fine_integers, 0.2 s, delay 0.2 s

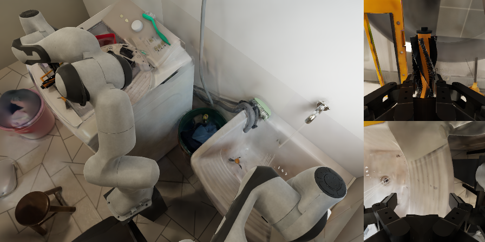R 327 -205 494, -2 -1 -100, -100 -3 2, 85. L 21 870 416, -15 1 -99, 10 -99 -3, 25. Camera 28 -81 1300, 30 35 -89, 76 -65 0
32702,-20518,49371,22334,-21774,-142,8496,2132,87045,41605,-31099,-1556,2408,2452

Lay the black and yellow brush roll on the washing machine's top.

32705,-20517,49373,22335,-21774,-141,8498,1907,85952,39710,-31402,-1401,1778,5
